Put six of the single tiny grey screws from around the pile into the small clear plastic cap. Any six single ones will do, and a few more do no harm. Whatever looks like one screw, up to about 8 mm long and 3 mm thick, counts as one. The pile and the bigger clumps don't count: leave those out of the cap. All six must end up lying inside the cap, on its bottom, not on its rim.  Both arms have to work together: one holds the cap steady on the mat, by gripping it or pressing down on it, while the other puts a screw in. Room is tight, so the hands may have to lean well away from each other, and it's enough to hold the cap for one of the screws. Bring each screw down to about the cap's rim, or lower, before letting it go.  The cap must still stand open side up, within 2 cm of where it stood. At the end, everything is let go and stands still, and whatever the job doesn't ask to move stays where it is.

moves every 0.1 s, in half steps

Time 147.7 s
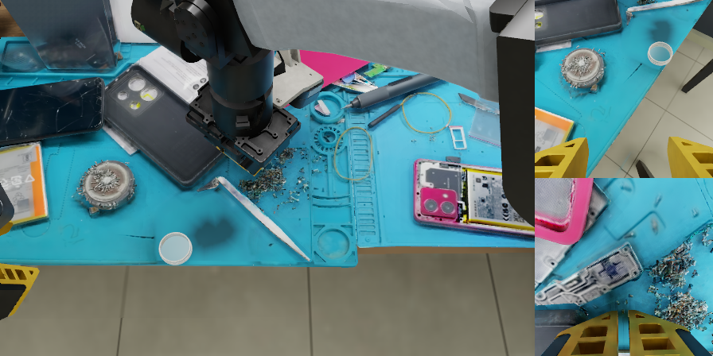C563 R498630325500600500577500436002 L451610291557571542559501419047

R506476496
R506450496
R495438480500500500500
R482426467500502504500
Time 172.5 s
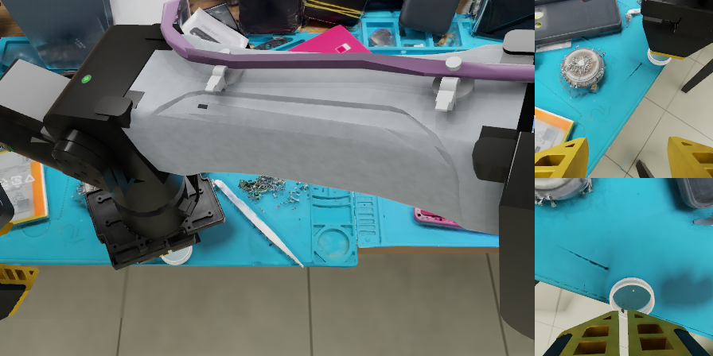C563 R479625298494600502592505538001 L451610291557571542559501419046

R508524498
R508520498
R508516498
R508516498
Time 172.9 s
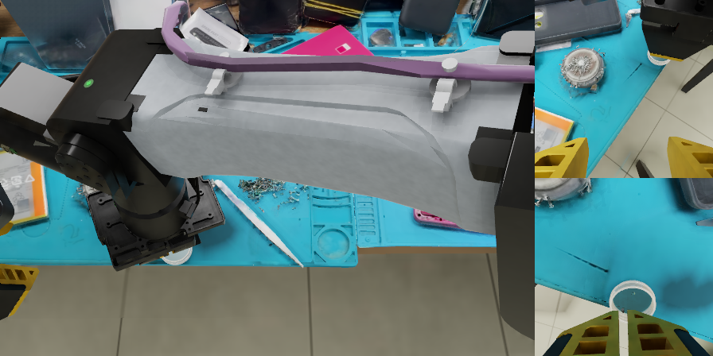C563 R479626298494600502592505538001 L451610291557571542559501419046

R508516498
R510516497
R508514498
R504508498
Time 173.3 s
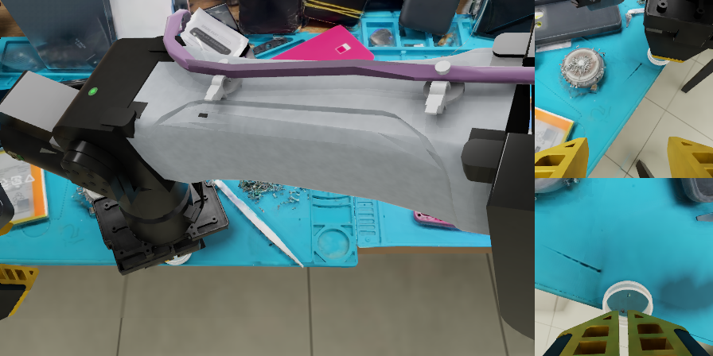C563 R480627298495600502592504538001 L451610291557571542559501419046

hold
hold
hold
hold
hold
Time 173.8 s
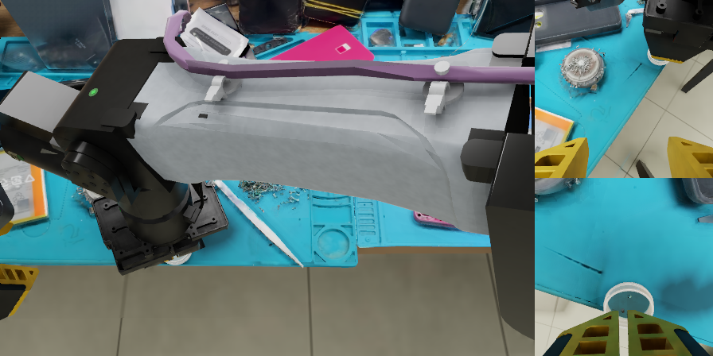C563 R480627298495600502592504538001 L451610291557571542559501419046

R502502500498500500514
R502500500498500500507
hold
hold
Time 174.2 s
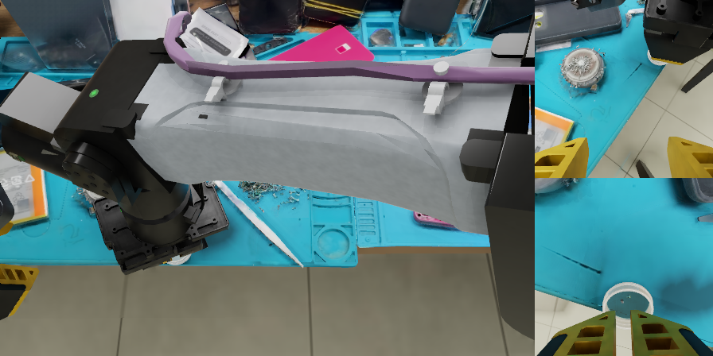C563 R480628298495600502592504538005 L451610291557571542559501419046

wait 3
R498474498
R498448498
R502440508500484500500
R513438515500468498500
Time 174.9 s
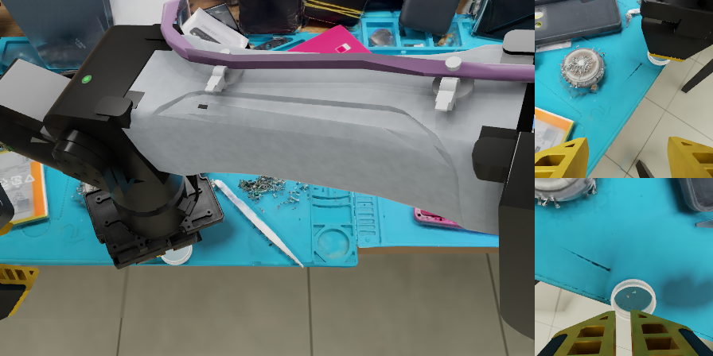C563 R478624298493600502591505541005 L451610291557571542559501419046

R534454528500456494500
R550462541498452492500
R557464553498448494500
R557464555498444496500
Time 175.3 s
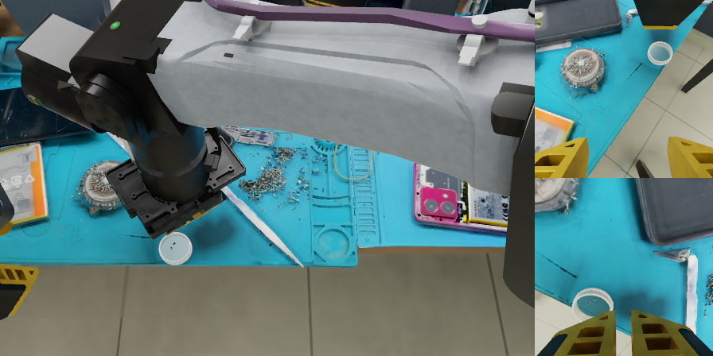C563 R484623305496600501582502557005 L451610291557571542559501419046

R557468551498442496500
R557474545498440494500
R558482541498440494500
R558486541496440494500
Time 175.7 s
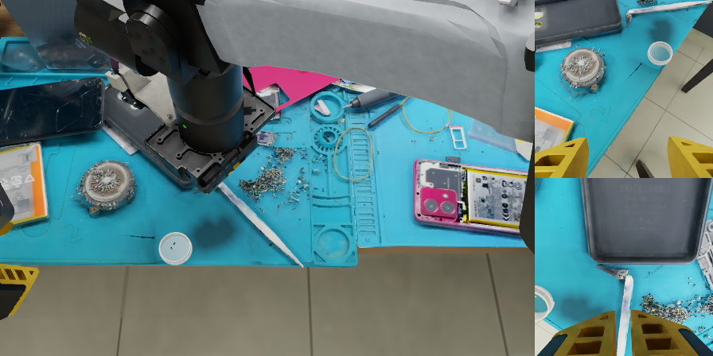C563 R492621316497600501563501577005 L451610291557571542559501419046

R554490535496440494500
R546492528496440494500
R533498510496438492500
R522502497496438492500
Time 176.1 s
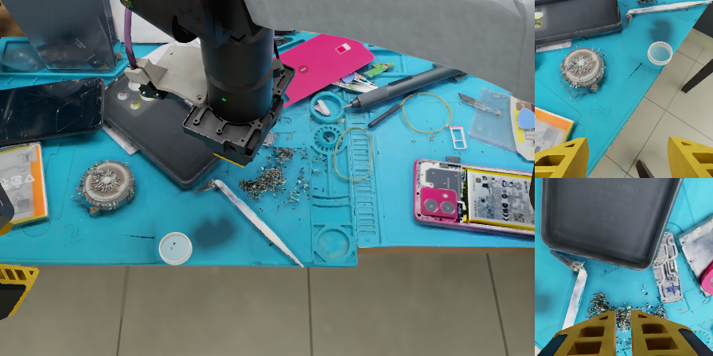C563 R497621323498600501544500590005 L451610291557571542559501419046

R515512489496456492500
R515522487496472492500
R513528489496484492500
R508526494498490496500
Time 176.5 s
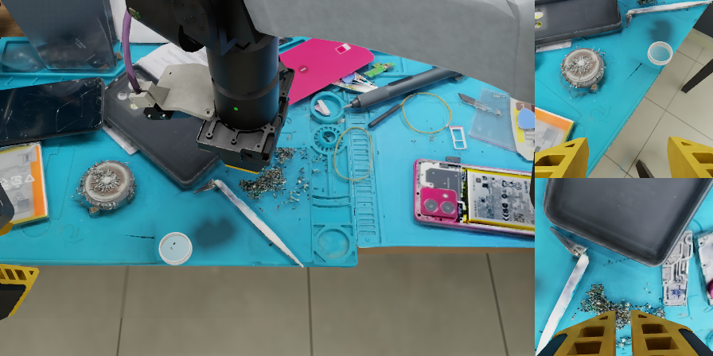C563 R499624322501600499528501596005 L451610291557571542559501419046

R500522498500494498500
R500522498
R498522500
R498526498
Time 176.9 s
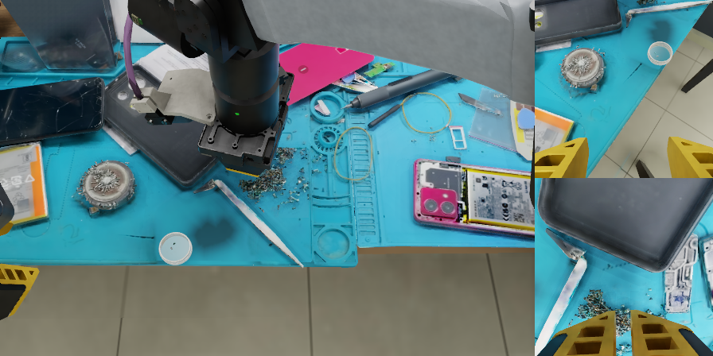C563 R499625322500600499527500596005 L451610291557571542559501419046

R500526498
R500522498
R500520496
R500518496
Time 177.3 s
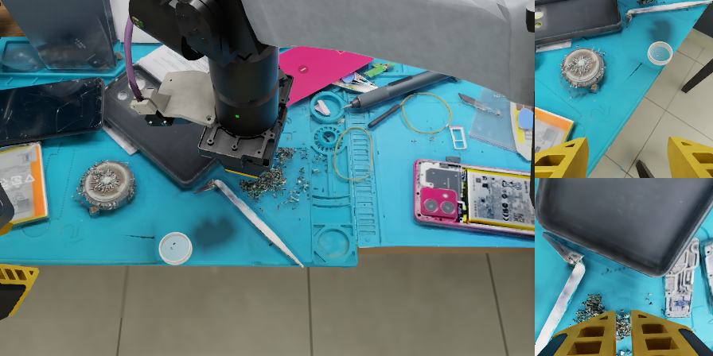C563 R499626322500600500527500596005 L451610291557571542559501419046

R502518496
R502518496
R504518496
R504516496
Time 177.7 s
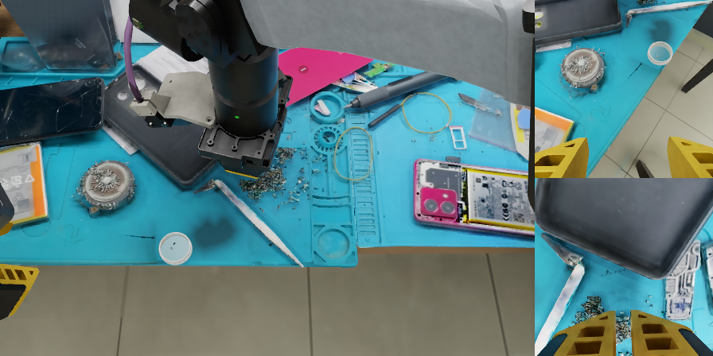C563 R499627322500600500527500596005 L451610291557571542559501419046

R502512496
R502506498
R500502498
hold
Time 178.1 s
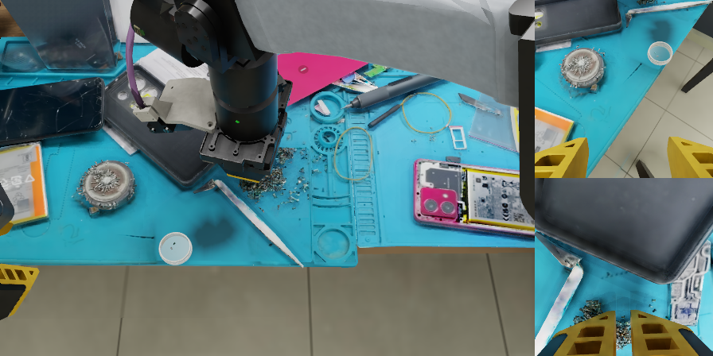C563 R499629322501600499526501597005 L451610291557571542559501419046

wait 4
R502504502
R502508502
R502508504
R500506504
R498504504
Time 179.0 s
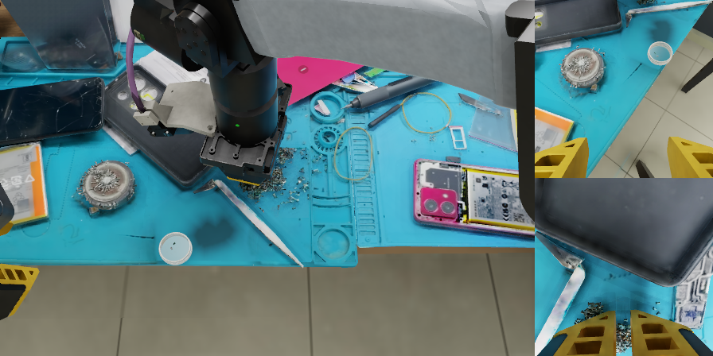C563 R499629321501600499526501597005 L451610291557571542559501419046

R500502504
R500502504
R500502504
R500502504
hold
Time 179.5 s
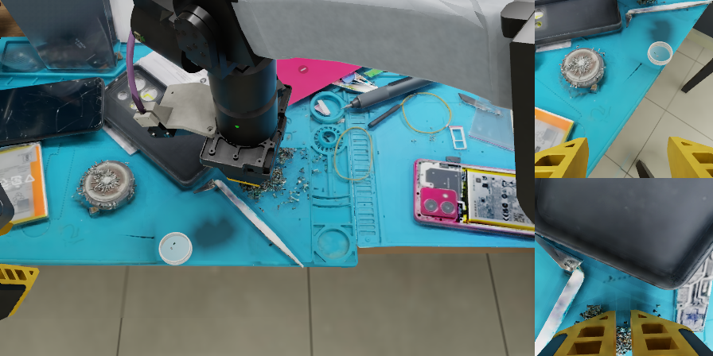C563 R499630321501600498526501597005 L451610291557571542559501419046

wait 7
R504498502498500500500
R510498501498500498500
R512498499
R512498497
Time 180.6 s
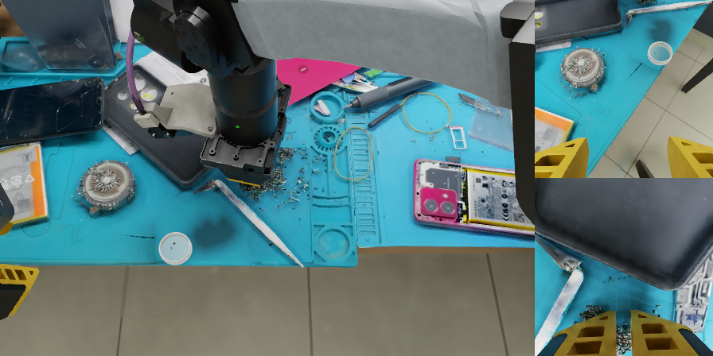C563 R499630322502600499525501597005 L451610291557571542559501419046

R512498497
R512498497
R512498497
R510502497
R506508498
R504506498
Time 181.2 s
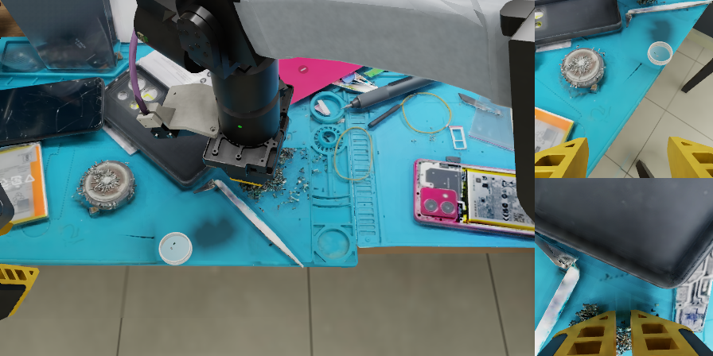C563 R500630322502600498525501597005 L451610291557571542559501419046

R504506498
R504504496
R504506496
R504506496
R504506498
R504504498
R504504496
R504504496
R504504498
R504504498
R504504498
R504504498
R506494498
R506484498496500496500
R506484498
R506484498
R506484500
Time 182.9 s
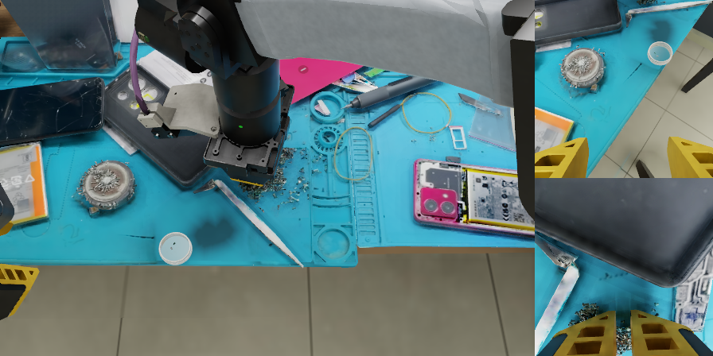C563 R500630322502600498525501597005 L451610291557571542559501419046

R506484500
R502488498
R500494498
R498506496
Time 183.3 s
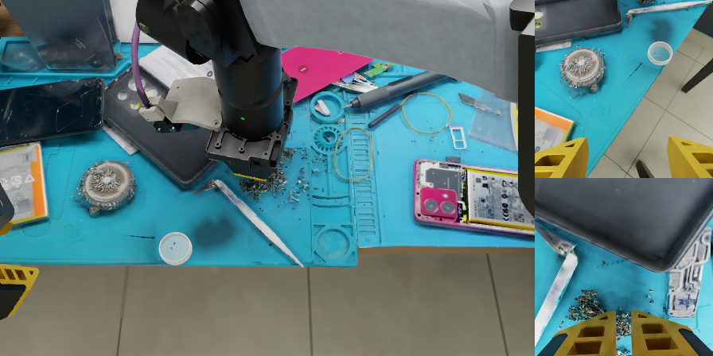C563 R501628322503600497526502597005 L451610291557571542559501419046

R496514496
R496518498
R494516498
R494514498
